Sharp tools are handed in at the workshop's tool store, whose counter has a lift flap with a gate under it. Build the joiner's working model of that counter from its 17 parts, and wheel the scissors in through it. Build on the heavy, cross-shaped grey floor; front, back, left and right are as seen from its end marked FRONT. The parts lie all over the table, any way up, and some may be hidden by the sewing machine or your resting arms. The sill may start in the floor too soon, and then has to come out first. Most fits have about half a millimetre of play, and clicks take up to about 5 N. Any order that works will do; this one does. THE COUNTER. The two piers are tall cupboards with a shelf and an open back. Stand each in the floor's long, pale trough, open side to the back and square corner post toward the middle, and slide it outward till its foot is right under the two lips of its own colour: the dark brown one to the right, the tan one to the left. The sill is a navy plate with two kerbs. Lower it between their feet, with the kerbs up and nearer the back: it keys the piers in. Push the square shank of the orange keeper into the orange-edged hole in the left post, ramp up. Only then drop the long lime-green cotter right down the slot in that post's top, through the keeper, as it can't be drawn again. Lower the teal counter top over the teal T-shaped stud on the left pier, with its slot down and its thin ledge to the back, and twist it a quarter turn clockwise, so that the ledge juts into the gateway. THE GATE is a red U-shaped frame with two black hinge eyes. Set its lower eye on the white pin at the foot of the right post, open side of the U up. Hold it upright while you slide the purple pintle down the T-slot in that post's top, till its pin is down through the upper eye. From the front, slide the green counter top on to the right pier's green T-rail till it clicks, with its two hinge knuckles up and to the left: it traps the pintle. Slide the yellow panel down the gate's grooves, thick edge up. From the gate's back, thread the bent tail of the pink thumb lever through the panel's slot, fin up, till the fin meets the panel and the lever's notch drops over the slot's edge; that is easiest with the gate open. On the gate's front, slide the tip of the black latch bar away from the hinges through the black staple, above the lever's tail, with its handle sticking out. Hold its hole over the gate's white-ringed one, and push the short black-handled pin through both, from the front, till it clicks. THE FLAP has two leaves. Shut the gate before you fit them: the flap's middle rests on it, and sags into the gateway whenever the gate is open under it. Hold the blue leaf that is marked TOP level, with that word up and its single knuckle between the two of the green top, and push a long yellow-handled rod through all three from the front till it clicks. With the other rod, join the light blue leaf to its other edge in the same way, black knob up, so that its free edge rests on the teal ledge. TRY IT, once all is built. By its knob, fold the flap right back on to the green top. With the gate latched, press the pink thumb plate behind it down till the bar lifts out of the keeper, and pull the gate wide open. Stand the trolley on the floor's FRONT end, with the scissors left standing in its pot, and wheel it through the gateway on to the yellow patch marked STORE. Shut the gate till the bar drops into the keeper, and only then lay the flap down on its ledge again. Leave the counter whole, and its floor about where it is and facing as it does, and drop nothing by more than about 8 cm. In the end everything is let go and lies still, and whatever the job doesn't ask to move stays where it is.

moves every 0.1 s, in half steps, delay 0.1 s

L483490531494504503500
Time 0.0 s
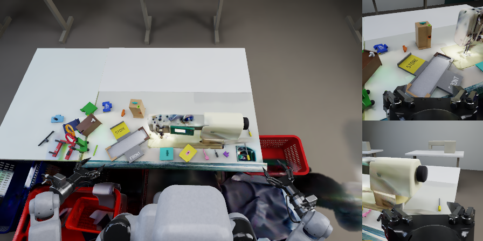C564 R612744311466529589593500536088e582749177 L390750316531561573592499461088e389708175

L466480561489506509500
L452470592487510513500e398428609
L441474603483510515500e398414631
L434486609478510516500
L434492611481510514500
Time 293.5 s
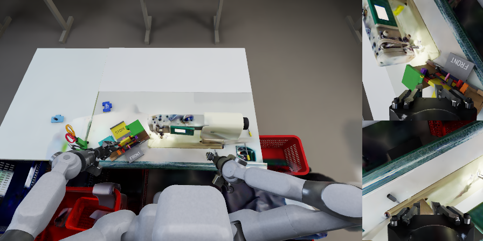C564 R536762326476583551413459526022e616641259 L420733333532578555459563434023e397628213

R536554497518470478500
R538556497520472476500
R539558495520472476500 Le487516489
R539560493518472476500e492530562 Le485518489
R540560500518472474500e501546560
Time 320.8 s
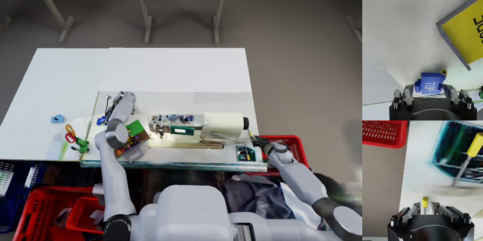C564 R608787363486573567402500480021e637685238 L367788394429570492496485401059e423687321

L510456501486542475529
L500462498481560466529
L491464487483566466520
L487466485487568469505
L488480477490568473500
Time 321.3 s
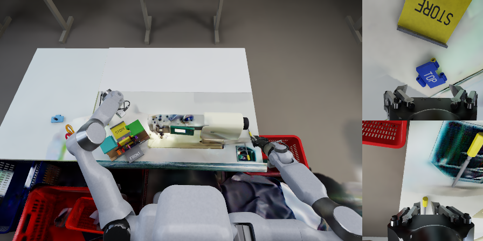C564 R608787363486573567402500480021e637685238 L369781394450586511446479418087e408667310

L484488476494564475500e438452430
L486502475496558480500e449470443
L482504482501552486500
L487510487503548488500
L491510489503544488500
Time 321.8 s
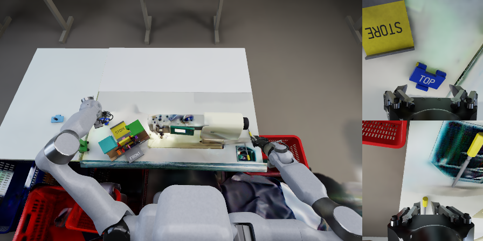C564 R608787363486573567402500480021e637685238 L367781390478593528408490462087e393658295

L493510493505542490500e480500478
L490510495509542491500e487500487
L484506497509536495500
L482504494506526497500
L490500501504512498500
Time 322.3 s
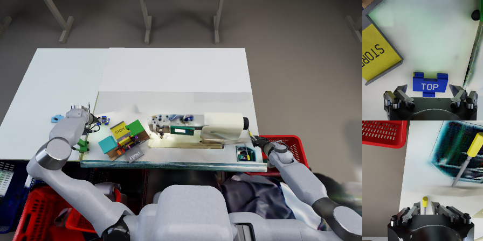C564 R608787363486573567402500480021e637685238 L368785389499593538400500499087e387660290

L492500499
L494500499
L494500499
L496500500
L496502500
L496502500
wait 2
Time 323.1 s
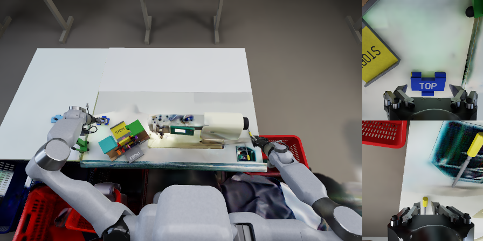C564 R608787363486573567402500480021e637685238 L366785389501592539400500502087e386661290

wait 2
L500508502
L499516506
L501524510500502500500
L505526514
L503524512e518512526
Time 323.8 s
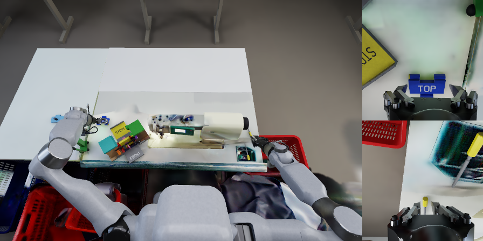C564 R608787363486573567402500480021e637685238 L366788390500592539400500502087e387663292

L503518510e518508524
L498510504
L498504500
hold
hold
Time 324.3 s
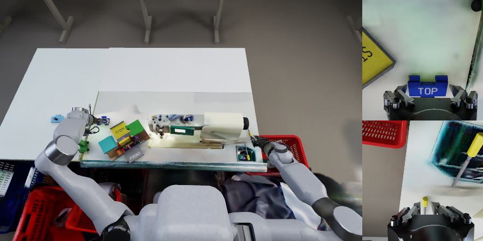C564 R608787363486573567402500480021e637685238 L366791391501592539400500502087e389665295

L500498500500500500460
L500498500500500500460
L500498500500500500460
L500500500500500500460
L500500500500500500460
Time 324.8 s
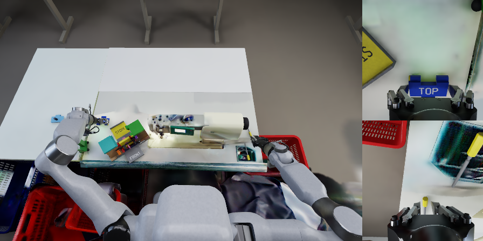C564 R608787363486573567402500480021e637686238 L366791391501592539400500502078e389665295

hold
R500504504
R499508508
R497514512
R497516516
R494510520
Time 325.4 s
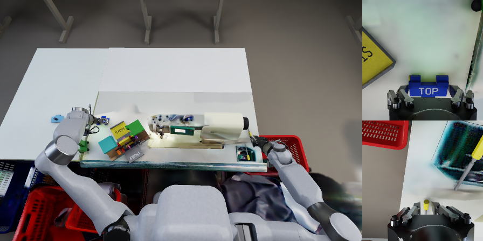C564 R609790364486574566402501479021e637699234 L366791391501592539400500502078e389665295

R496504520
R497504510
R496502504e500498504
hold
hold
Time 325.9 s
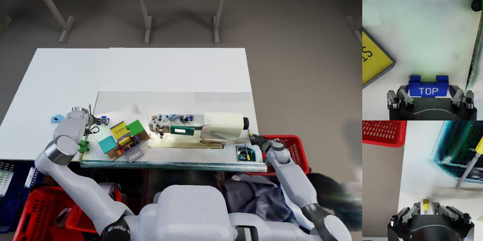C564 R608791367486573567402500480021e636709233 L366791391501592539400500502078e389664295

hold
R500502498500500500479 L500482500
R500500498500500500479 L500464500
R500500500498500500488 L512422495500516500490
R500500500500500500490 L526392484500530498490
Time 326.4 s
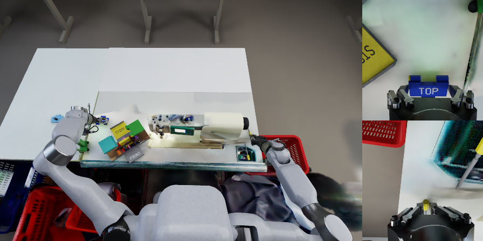C564 R608791367486573567402500480011e636708233 L367787390502593538400500505078e389661293

R500500500500500502490e502486504 L530372483502538498490e519422464
R500502498498500500490e503484506 L530370479502540498490e527424466
L531372471502542498490
L535376467504542498490
L554396453506540497490
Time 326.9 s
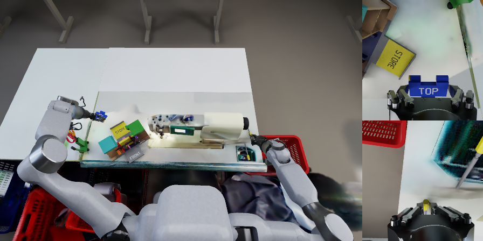C564 R608791367486573566402500480011e637707234 L376758383517592534408503540078e393645284

L576414441507542495490
L591454424507542495490
L598480418509542495490
L604504411509542493490
Re502486504 L602516413509540493490e499476446
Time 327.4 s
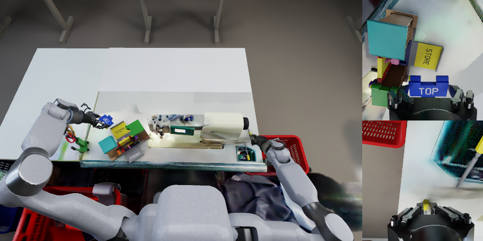C564 R608791367486573566402500480011e637706234 L396744366533589530430502571078e393634268

Re502486504 L591530424509536493490e497488464
L576542433509532495490
L544544462504518496490
L519542488
L504536502
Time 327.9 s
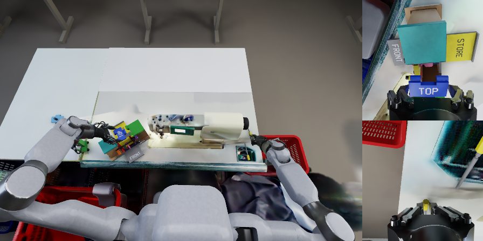C564 R608791367486574566402500480011e637705235 L413753352544586526450499587078e391632261

L506532501
L506518501
L504508498
hold
hold
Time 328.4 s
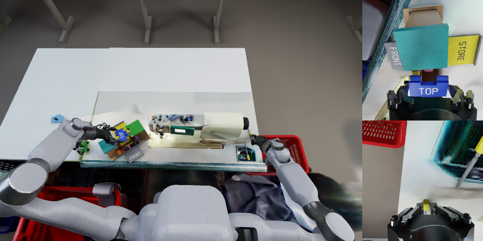C564 R608791367486574566402500480011e637703235 L413757352544586526450499587078e390634263

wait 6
R500482500
R500464500
R503446490
R504440478
R508434459
R505434440
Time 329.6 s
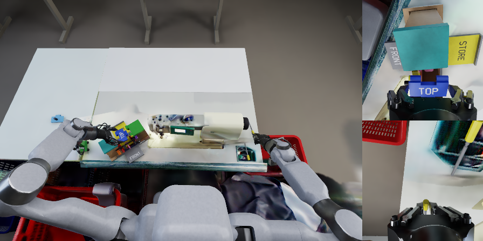C564 R609780364486573567402499481011e636682236 L414757352544586526450499587078e390634263

R504436414500498500490
R499440398500498504490
R495454381495494510490
R491458379497492514490
R466464387497492516490
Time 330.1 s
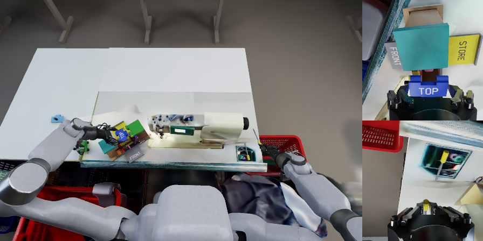C564 R609765339480573565403494477011e622645229 L414757352544586526450499587078e390634263

R441464396494492518490
R402470433494492518490
R381474463496492518490
R361480486496490518490
R362482496496490518490
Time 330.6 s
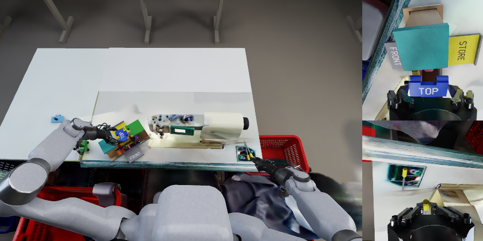C564 R590757321466572560406479472011e611634218 L414757352544586526450499587078e390634263

R359482499496488518490
R359482499496488518490
R359480499496488518490
R360482497494488518490e533530531
R360482497494488518490e540540542
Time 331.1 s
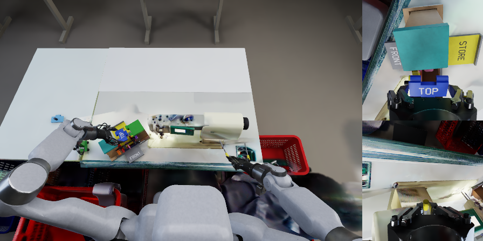C564 R556753321450568554413463466011e616639220 L414757352544586526450499587078e390634263

R362484496495488516490
R368482496495488516490
R372482495495488516490
R396484497497492514490
R418486497497494512490
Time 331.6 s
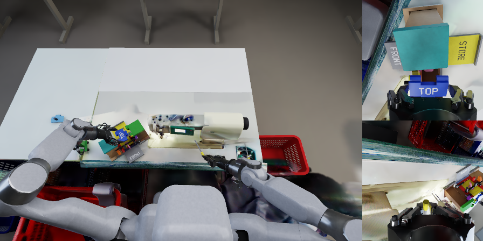C564 R524749320438563546422451462011e628655234 L414757352544586526450499587078e390634263

R432488498497494510490
R436490498497494508490
R428490500497494510490
R420490499497494510490
R396490497495490512490
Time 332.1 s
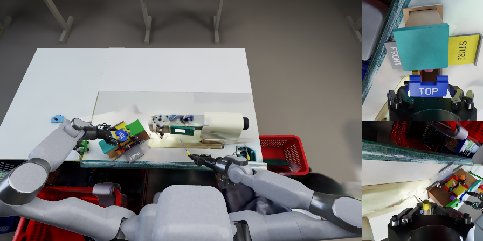C564 R506746320431559541428443461011e629662253 L414757352544586526450499587078e390634263

R376486495495488514490
R370486496493488515490
R368484496493490515490
R367488502495492512490e391484619
R367492502497492510490
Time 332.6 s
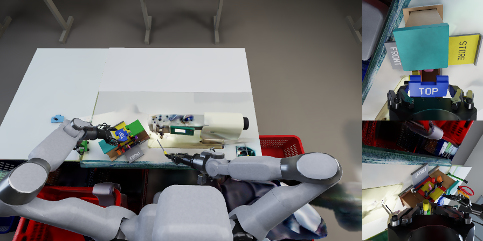C564 R475743320421552532438432460011e607652286 L414757352544586526450499587078e390634263

R374518513499494506490
R382542522
R407552530
R429548534e421542555
R459528534
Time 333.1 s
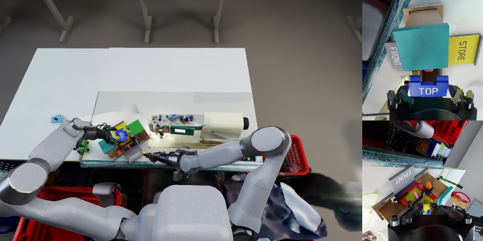C564 R447752323419551529442430458011e580656309 L414757352544586526450499587078e390634263

R476508526
R488496517
R494496503
R496494500
R496496500
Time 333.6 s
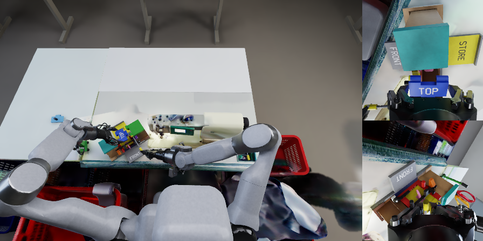C564 R443754328419550529442430459011e575660313 L414757352544586526450499587078e390634263

R496496500e506508503
R496496500
hold
hold
Re520526504
Re537552507
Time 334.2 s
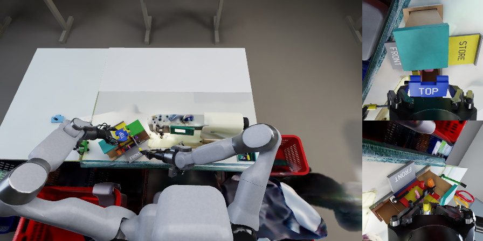C564 R443754328418550529442430458011e576661313 L414757352544586526450499587078e390634263

Re541564508
Re540566506
hold
R504500504
R504498504
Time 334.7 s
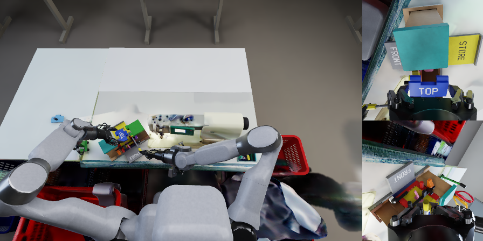C564 R442754327418550529443429459011e582671314 L414757352544586526450499587078e390634263

hold
hold
hold
hold
hold
